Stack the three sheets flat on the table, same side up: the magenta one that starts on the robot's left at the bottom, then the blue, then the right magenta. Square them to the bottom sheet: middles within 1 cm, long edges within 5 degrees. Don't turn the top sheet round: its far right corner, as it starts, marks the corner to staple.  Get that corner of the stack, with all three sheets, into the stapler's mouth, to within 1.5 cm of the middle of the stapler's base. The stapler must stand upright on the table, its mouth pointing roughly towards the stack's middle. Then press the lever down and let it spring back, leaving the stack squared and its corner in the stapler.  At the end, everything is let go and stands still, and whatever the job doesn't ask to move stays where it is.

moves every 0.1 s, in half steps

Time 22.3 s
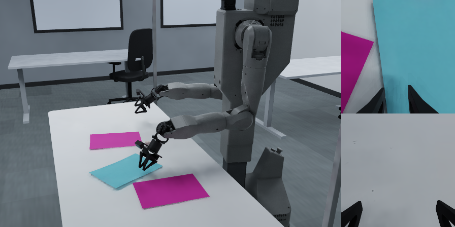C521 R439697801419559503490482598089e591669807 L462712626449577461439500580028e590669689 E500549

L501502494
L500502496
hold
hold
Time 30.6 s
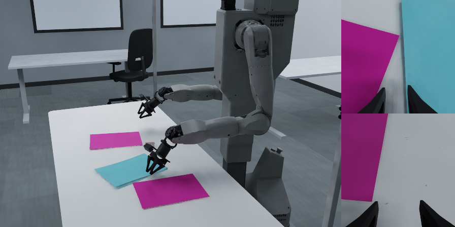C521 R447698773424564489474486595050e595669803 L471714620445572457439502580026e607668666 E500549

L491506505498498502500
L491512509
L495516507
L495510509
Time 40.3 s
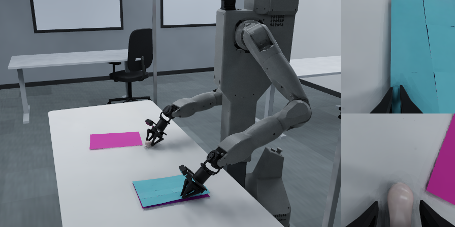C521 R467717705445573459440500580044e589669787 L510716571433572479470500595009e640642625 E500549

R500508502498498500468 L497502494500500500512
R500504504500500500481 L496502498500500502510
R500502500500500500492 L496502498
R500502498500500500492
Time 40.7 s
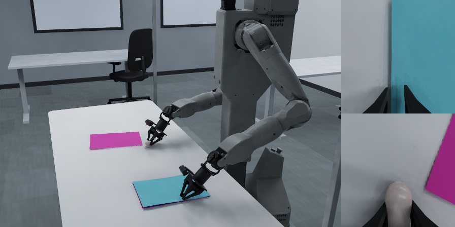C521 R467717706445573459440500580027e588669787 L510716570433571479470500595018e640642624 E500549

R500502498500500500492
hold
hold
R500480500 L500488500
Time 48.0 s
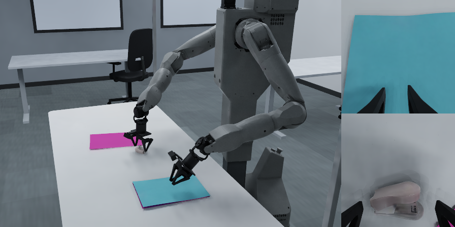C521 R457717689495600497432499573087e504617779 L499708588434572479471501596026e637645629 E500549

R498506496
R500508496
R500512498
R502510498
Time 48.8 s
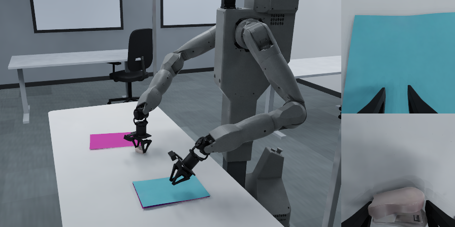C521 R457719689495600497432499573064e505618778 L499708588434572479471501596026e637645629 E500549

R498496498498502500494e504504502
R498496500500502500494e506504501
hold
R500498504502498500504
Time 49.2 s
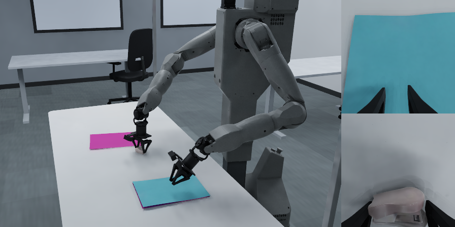C521 R457719688496600496432500574064e505619778 L499708588434572479471501596026e637645629 E500549

R498496502
R498496502
R498496500500500500490
hold
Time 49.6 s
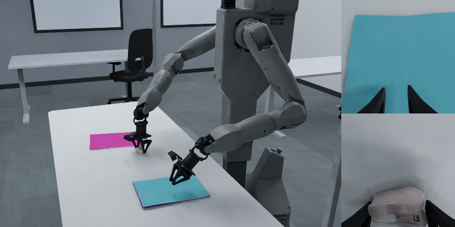C521 R457719688496600496432500573063e505619778 L499708588434572479471501596026e637645629 E500549

R498496502500500500504
R498496502
hold
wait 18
R502476500
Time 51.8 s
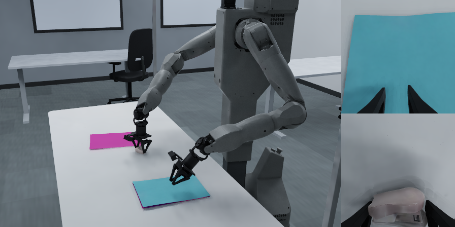C521 R457719689495600496432500573063e505618778 L499708588434572479471501596026e637645629 E500549

R502456500
R506458501490492503500
R495466509481484506500
R496484522475480507500e493498580
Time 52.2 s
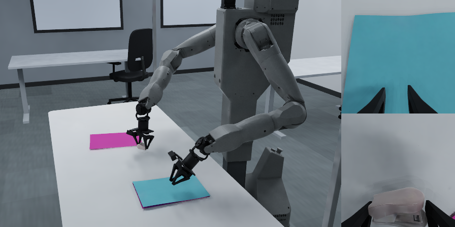C521 R459712686494599486426505567063e502615785 L499708588434572479471501596026e637645629 E500549

R497494526475478507500e501506581
R507504525473478505500
R516506522473474505500
R512498515473474507500e511510564
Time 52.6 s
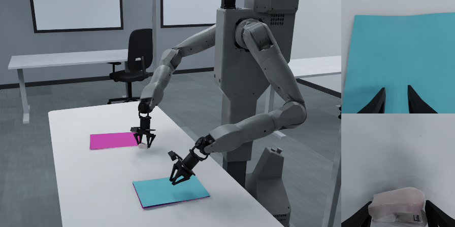C521 R462714690495595469416513553063e502616798 L499708588434572479471501596026e637645629 E500549

R504490515473476507500e517518562
R504494517471478505500
R517510524473476503500
R510504521473476507500e523520549
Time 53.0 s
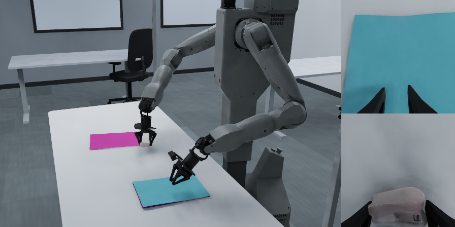C521 R463712692499585448406517531063e504618809 L499708588434572479471501596026e637645629 E500549

R509496513473476507500e531530544
R511500513471478505500
R524512521473476503500
R518508518473476505500e531530528
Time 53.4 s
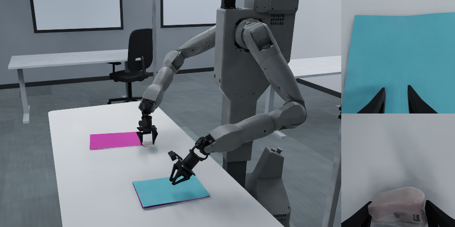C521 R467711692507573432402518509063e508622815 L499708588434572479471501596026e637645629 E500549

R506500517473476507500e536538522
R510504517471476505500
R524514521475474503500
R518508516473476505500e526530501
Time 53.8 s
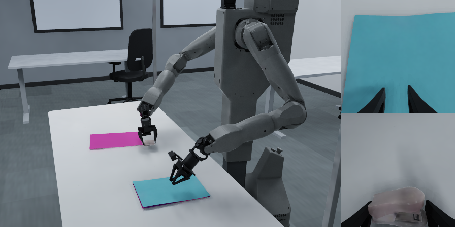C521 R469711695517561422402514490063e513627817 L499708588434572479471501596026e637645629 E500549

R511498513471476505500e529532493
R511502511473478505500
R521514514477476504500
R516504502484484502500
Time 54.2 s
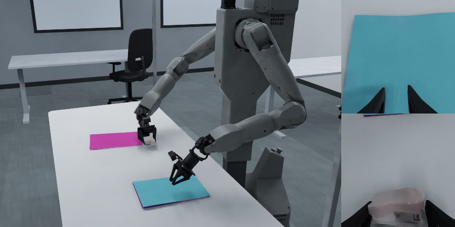C521 R470712700529546416405506470063e517632815 L499708588434572479471501596026e637645629 E500549

R513496495481484504500
R514492498475480505500
R508496501481486504500e513516473
R500498498494496501500
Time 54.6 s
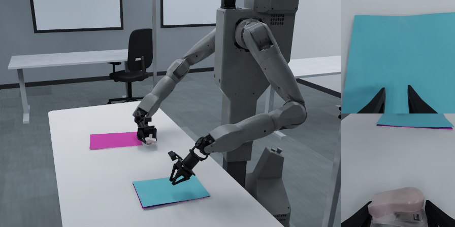C521 R471711700536536414408499461063e518634811 L499708588434572479471501596026e637645629 E500549

R508502497
R508500497
R504498496
R502496496
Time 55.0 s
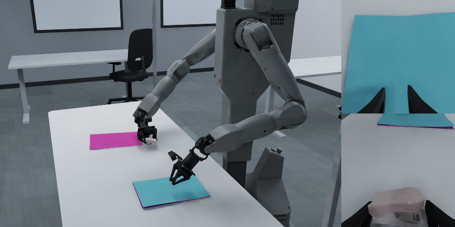C521 R472711700536536414408499461063e518635811 L499708588434572479471501596026e637645629 E500549

R502496498
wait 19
R500504500
R500510498
R500510498
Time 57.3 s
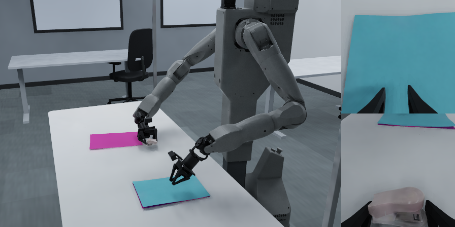C521 R472712699537536414408499460063e518635810 L499708588434572479471501596026e637645629 E500549

R502510496
R500510498
R500506496
R500504498
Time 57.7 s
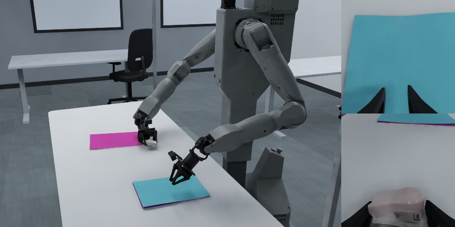C521 R472715699537536414408499460063e519636808 L499708588434572479471501596026e637645629 E500549

R500504498
R500506498
R502506498
R504506498
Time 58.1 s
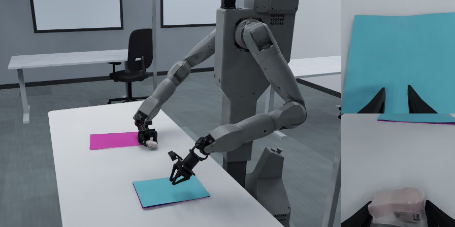C521 R472716699537536414408499460063e519637807 L499708588434572479471501596026e637645629 E500549

R504504500
R504506500
R504506500
R504506500
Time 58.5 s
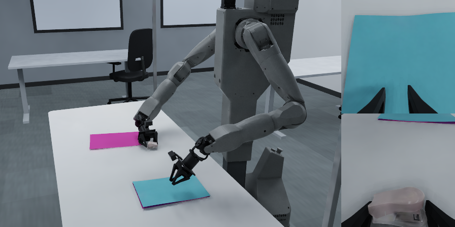C521 R473717700537535414408499460063e520637807 L499708588434572479471501596026e637645629 E500549

R506508501
R500500500
hold
hold
hold
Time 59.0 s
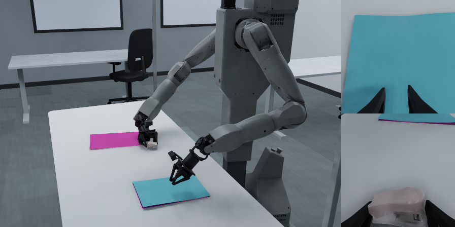C521 R473717700537535414408498460063e520637807 L499708588434572479471501596027e637645629 E500549

R500500500500500500526
R500500500500500500526
R500498498500500500518
hold
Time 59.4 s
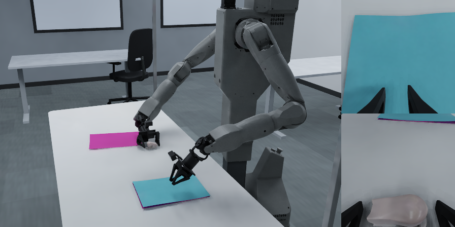C521 R473717700537535414408498460088e520637807 L499708588434572479471501596027e637645629 E500549

hold
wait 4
R500470500
R500442500
R504430502500504500463
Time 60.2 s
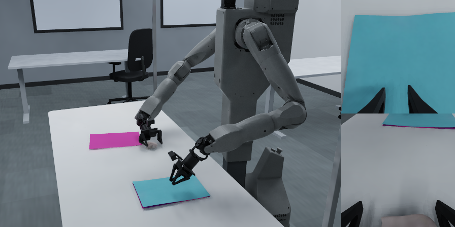C521 R477712697539535415409500459081e519636811 L499708588434572479471501596027e637645629 E500549

R490434515502510502463
R488462521506522499476
R492486517510534497500
R501498512513538495500
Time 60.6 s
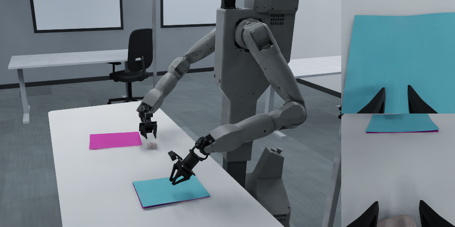C521 R472704698522539411403501476049e520633823 L499708588434572479471501596027e637645629 E500549

R517502512513536493500
R513502511513536493500e543514551
R507498513511538493500e544516543
R507500513511538493500
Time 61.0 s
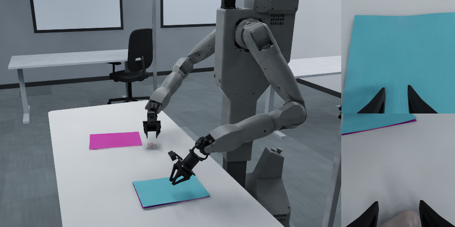C521 R473704699499546411400505503049e527636831 L499708588434572479471501596027e637645629 E500549

R515506512511536493500
R513502509511536493500
R511500507511538493500
R509498507511538493500
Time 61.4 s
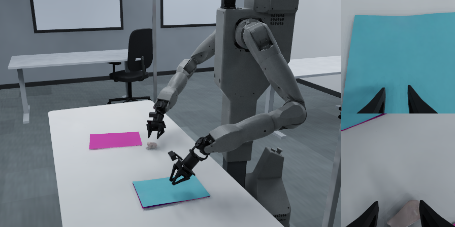C521 R473704700478553418405507530049e533639836 L499708588434572479471501596027e637645629 E500549

R513502508511536493500
R515504508511536493500
R515504508511538493500e549536489
R516502504511536493500e552540482
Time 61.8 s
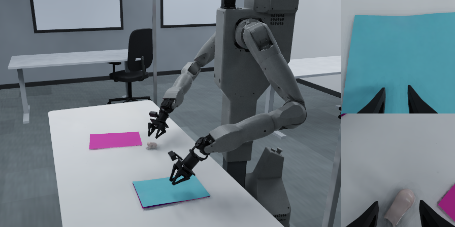C521 R472704703458560432418506556049e540644835 L499708588434572479471501596027e637645629 E500549

R523504496511536491500
R527504493509534491500
R523500492509536493500
R514498498509536493500
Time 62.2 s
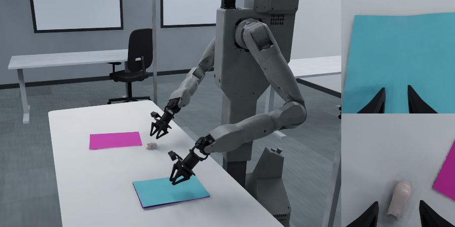C521 R474705704446566448433504574049e548651830 L499708588434572479471501596027e637645629 E500549

R517500496509536493500
R519500494509536493500
R519500494509536491500e566544427
R517500490505520492500e550530449
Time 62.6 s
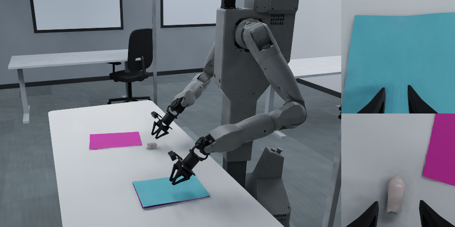C521 R475704705437571470457500590049e557658819 L499708588434572479471501596027e637645629 E500549

R517504490500506496500
R517506494
R495500509
R493498509
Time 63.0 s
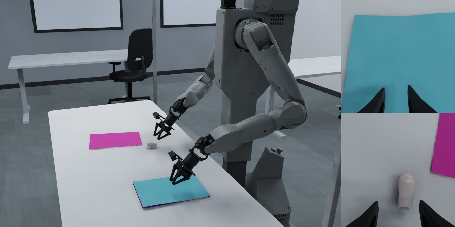C521 R478705702438572469457501590049e560660816 L499708588434572479471501596027e637645629 E500549

R497498506
R497500506
R498498504
hold
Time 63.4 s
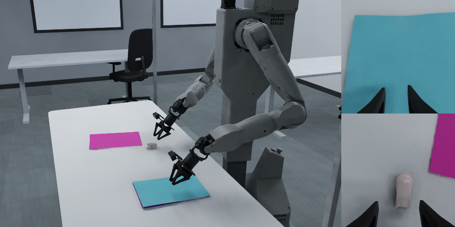C521 R477705703438572470457501590049e560661816 L499708588434572479471501596027e637645629 E500549

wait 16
R490514501500514500500
R478528502500524500500
R484522496500518500500
R500520480e537516458
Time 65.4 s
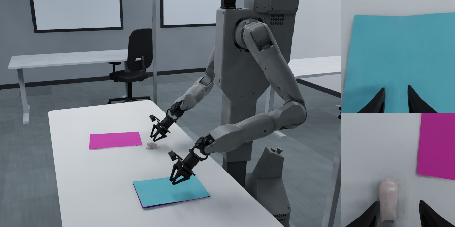C521 R472709706434572479468499595049e561661812 L499708588434572479471501596027e637645629 E500549

R498522486e538514462
R501528490
R509526487
R499516492
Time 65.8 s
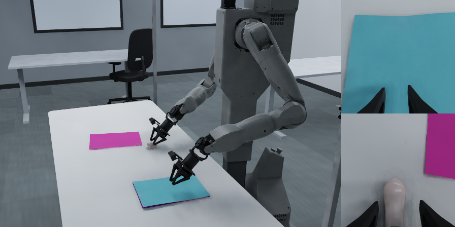C521 R472714704435573478467499595049e565664807 L499708588434572479471501596027e637645629 E500549

R494514495e523506478
R497508494e529508475
R507510491
R518518486
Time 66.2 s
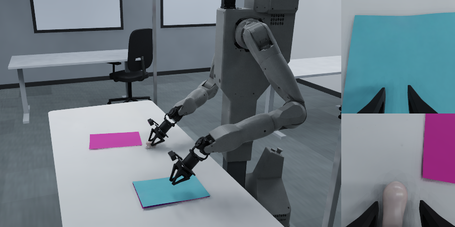C521 R470716704434572478468499595050e568665804 L499708588434572479471501596027e637645629 E500549

R509516493
R502506496498500500467e515502488
R501498494498500500467e515502488
R507498491498500500480
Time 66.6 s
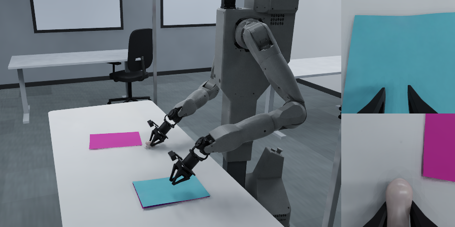C521 R469717705434572479468499595026e570665803 L499708588434572479471501596027e637645629 E500549

R509498489498500500491
R507498493498500500491
R507498495498500498491
R507498495
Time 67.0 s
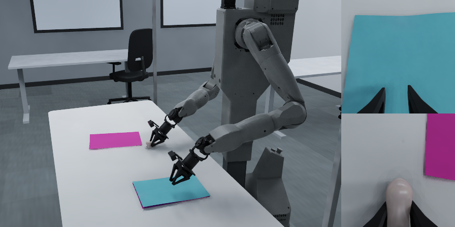C521 R470717704434572479468499595026e570665803 L499708588434572479471501596027e637645629 E500549

R504498496
R504498496
hold
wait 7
R500482500500500500504 L485498525
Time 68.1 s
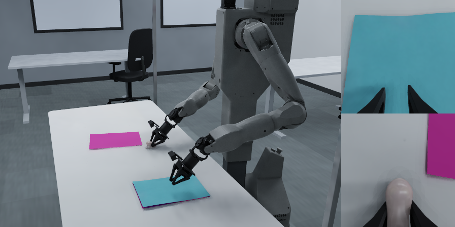C521 R470717704435572478468500595026e570665802 L499708588434572479470501596027e636645629 E500549

R500466500 L470498551500502498500
R498470502502500502490 L473498545
R491472513502498504490e516500500 L468492551
R487472523502498502504e516500504 L466492549
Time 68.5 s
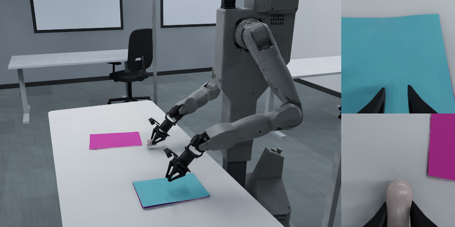C521 R471713704435573477467501594026e572666803 L494708596434572479471501596027e633648632 E500549

R491472527502498502500 L457494562500502498500
R497476512 L463494558
R489480529500492502490 L466492549
R482488550502488502490 L465492546
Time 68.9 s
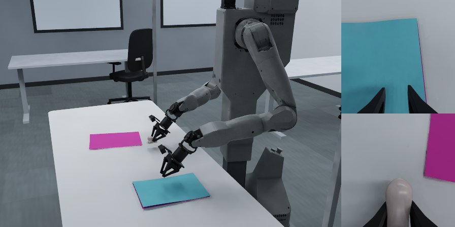C521 R472710705438573471461503592026e573665806 L487709606435573480472501596027e629652636 E500549

R476492570506486503504e482482572 L459494562e468512513
R473490557506492505500 L465494559e475504503
R474486549504490504500 L468492549502504500500
R478486550502488504490 L463490540
